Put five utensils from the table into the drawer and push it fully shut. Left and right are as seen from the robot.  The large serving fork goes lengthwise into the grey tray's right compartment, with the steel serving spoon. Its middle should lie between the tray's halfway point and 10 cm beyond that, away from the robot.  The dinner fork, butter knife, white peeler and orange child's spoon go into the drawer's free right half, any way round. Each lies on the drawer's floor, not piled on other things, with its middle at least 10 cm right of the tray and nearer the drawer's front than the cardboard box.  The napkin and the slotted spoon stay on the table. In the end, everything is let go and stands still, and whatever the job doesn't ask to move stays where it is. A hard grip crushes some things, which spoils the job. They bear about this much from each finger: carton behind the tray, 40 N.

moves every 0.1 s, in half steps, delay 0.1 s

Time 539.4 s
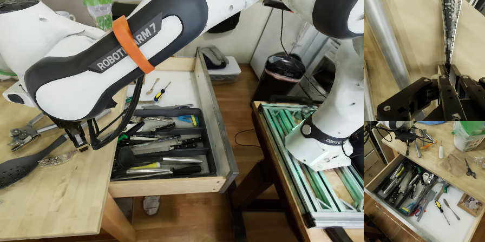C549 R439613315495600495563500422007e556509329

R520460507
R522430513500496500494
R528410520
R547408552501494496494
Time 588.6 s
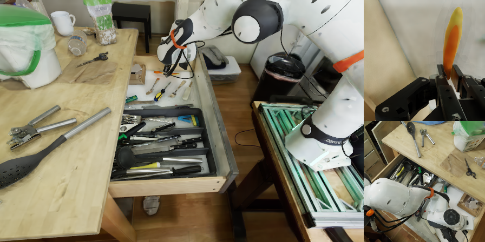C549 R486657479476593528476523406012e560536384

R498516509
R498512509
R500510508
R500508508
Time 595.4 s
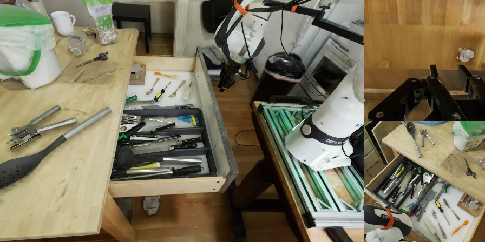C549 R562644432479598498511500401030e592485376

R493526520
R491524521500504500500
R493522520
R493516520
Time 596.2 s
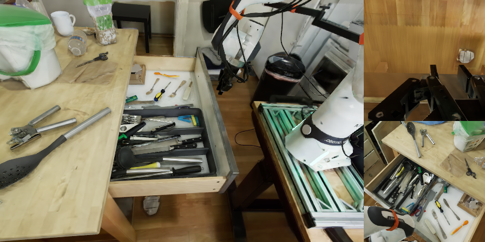C549 R561648432480598497511500401030e590488379

R497504519
R496504517
R499504511
R499504504
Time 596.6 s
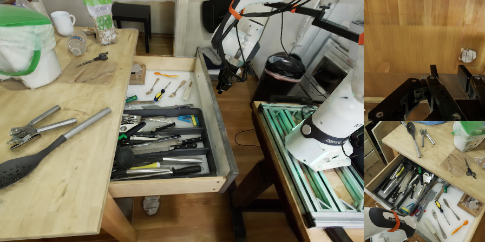C549 R561648434479598498510500401030e590489379

hold
hold
hold
R498496499
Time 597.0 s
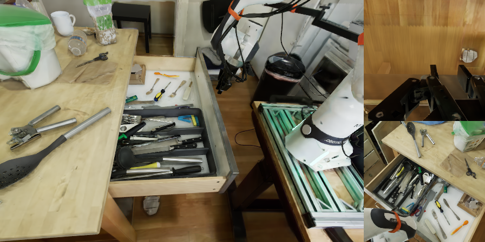C549 R561649435479598498510500400030e589490380

R498496499
R498496499
R499496496
R499498496
R499498496
R480500495
R459502494
R447504493
R445508494
R441510495
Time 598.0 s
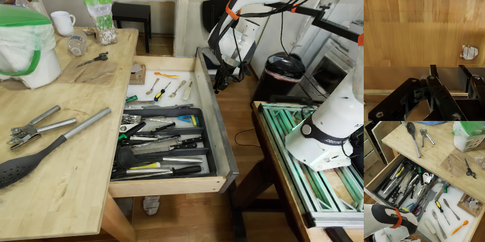C549 R555648434478598498509500400030e588490379

R439512497498498501500
R420510496499498502500
R396506496498498507500
R395504494498498507500
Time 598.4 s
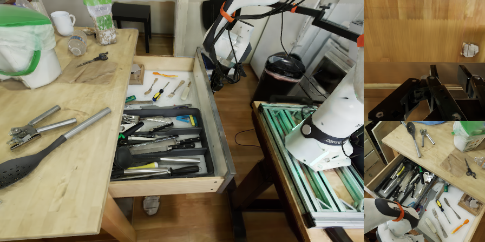C549 R550649433479598498509500400030e585491378

R380502492498498509500
R374500491499498511500
R378500492499498511500
R376500491497498511500
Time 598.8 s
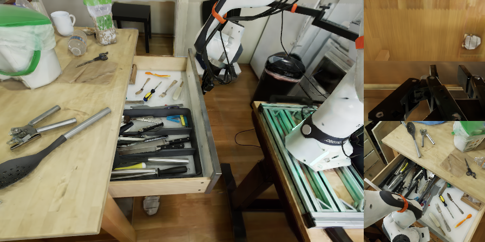C549 R537649432475597498509500400030e581494377

R376500491497498511500
R382502491497498511500
R378502492497498511500
R376502491497498511500
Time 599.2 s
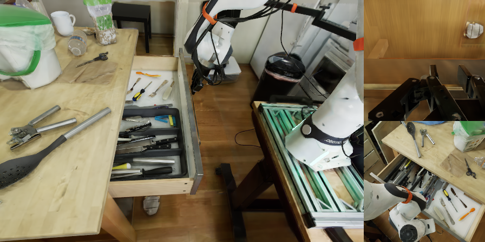C549 R523649430471596498509501400030e578496377

R380502492497498511500
R378502490497498511500
R376502491497498511500
R380502492499498511500
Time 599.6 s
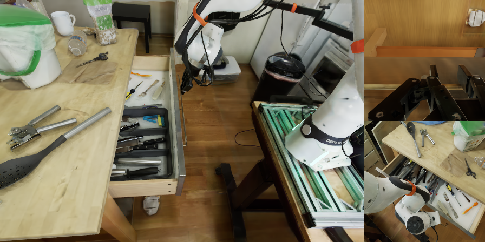C549 R509649429467594498509500400030e574500376

R378502490499498511500
R376502491499498511500
R380502492496498509500
R378504490496498509500
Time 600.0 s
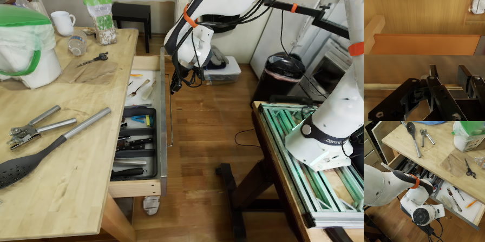C549 R496649428463593498509501400030e570504375

R376504491496498509500
R382504491498498509500
R380504490499498511500
R378504490499498511500
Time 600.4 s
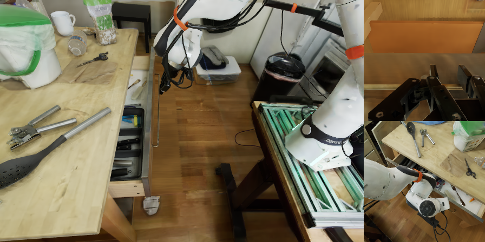C549 R482649426459591497509500400030e565509375

R382504491499498511500
R380504490498498509500
R384504491498498509500
R393504493498498509500
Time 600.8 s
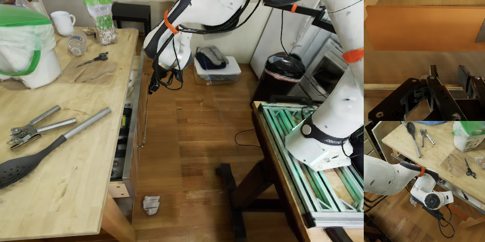C549 R468649425455589497508501400030e561515374

R414504493498496507500
R427506496497496505500
R439506497
R446506498499498502500
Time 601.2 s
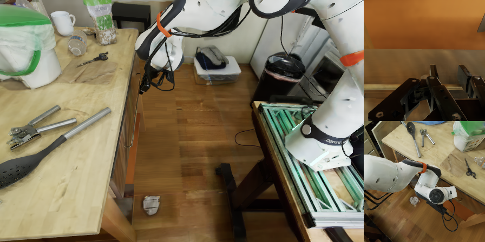C549 R458648424452588496509500400030e559520373

R452506498
R456504497
R462504497
R462502497
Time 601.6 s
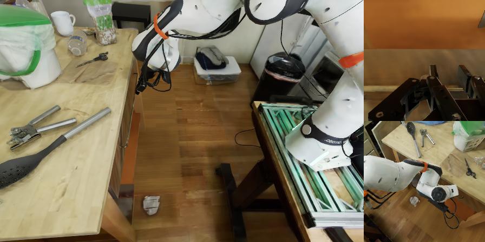C549 R453649423451587495508499400030e557523373

R462502497501496502500
R462502497
R465502499
R470502497
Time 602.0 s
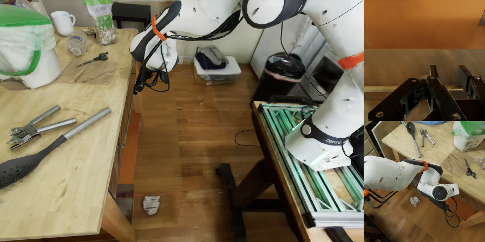C549 R451649423451587495509499400030e557525373

R475500498
R477500498
R479500499
R481500499
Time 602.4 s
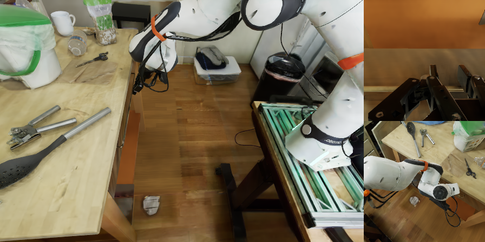C549 R450649423450587495509499400030e556526373

R483500498
R483498498
R485496498
R485494498
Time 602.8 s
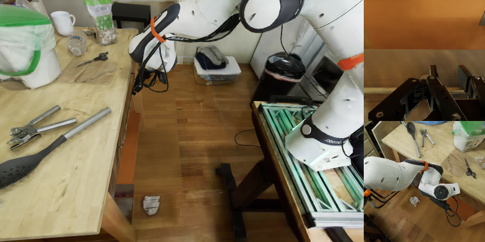C549 R449650423451587495509499400030e556527372

R487494497
R487492497
R487492497
R486492495
R486492495
R486492495
R486492495
R506480498502500501505
R525468500502500501505
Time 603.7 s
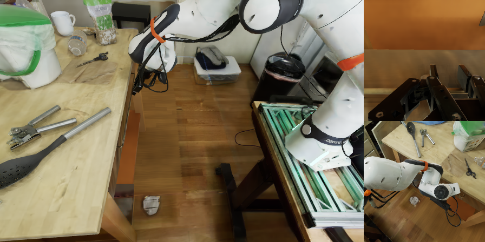C549 R449650424451587495509499400031e556527372

R554450502502500501540
R584432505501500502540
R611418504501498502540
R632416501500498500537
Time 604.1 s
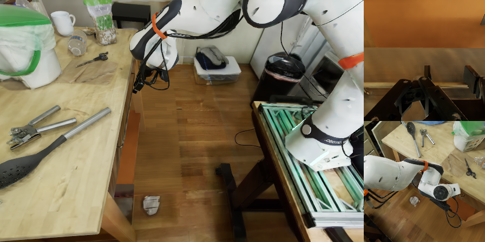C549 R452646425450587496508500400050e558523373

R618440492499496498529
R594466482499496496521
R570490476501496496513
R553504474501496496505
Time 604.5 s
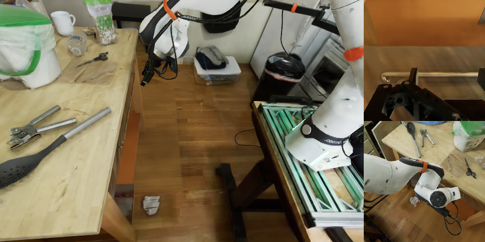C549 R461636428449586495508500400081e564511374

R546508478
R544506485
R540506488
R534506489
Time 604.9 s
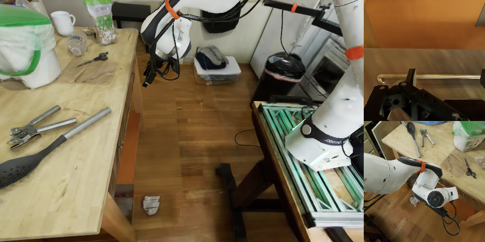C549 R464636426449586495509500400083e565509374

R525508492
R515508496
R506506498
R498504501
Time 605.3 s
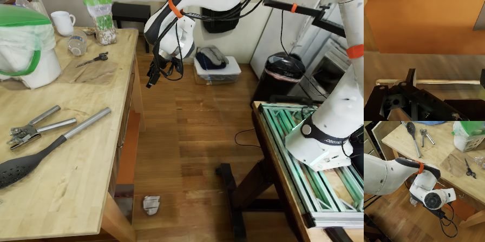C549 R468636425450587495510500401083e567507374

R494502502
R494502502
R495502503
R495502503
R495502503
R495502503
R495502503
R495502503
R497502503
R497504503
R498504501
R498506501
R498506501
R498504501
